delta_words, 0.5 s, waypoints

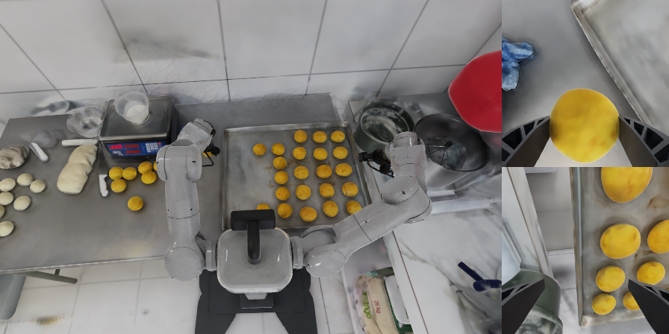R 521 1066 629, -15 93 33, -99 -15 -4, 89. L -234 1091 705, -2 95 31, 87 17 -47, 71. Camera 1200, -2 87 49, 100 2 0

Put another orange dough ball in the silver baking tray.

R right 0 open 1 L right 233 down 41 near 21 tipnear 5 cw 20 tipright 7 close 2
